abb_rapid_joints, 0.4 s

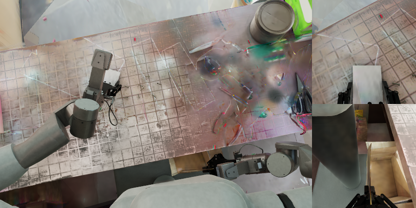R joints 31 90 -106 -127 10 -10 10, 81 -136 -53, 2 74 -67, 100 -3 0, 2. L joints -54 55 79 -123 -102 37 55, 414 134 26, 53 -20 -82, -42 -90 -5, 59. Camera 151 19 961, 17 -3 -98, -17 -99 0
T_ROB_R: MoveAbsJ [30.9,89.9,-105.5,-126.9,10.5,-10.1,10.3], vmax, fine, tool0;
T_ROB_R: g_MoveTo 2.1;
T_ROB_L: MoveAbsJ [-53.9,55.3,79.2,-123.1,-102.3,36.6,54.9], vmax, fine, tool0;
T_ROB_L: g_MoveTo 59.0;

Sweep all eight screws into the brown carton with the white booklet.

T_ROB_R: g_MoveTo 0.0;
T_ROB_L: MoveAbsJ [-54.1,53.5,81.2,-121.6,-95.7,39.3,47.4], vmax, fine, tool0;
T_ROB_L: g_MoveTo 17.8;
